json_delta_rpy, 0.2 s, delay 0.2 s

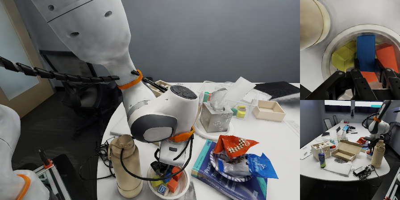R 366 -143 73, -6 8 -100, 98 -19 -7, 29. Camera 113 -340 587, 58 62 -53, 72 -70 -3

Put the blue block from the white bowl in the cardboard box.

{"arm": {"position": {"x": 0.5, "y": 1.5, "z": 21.4}, "grip": 0.00}}
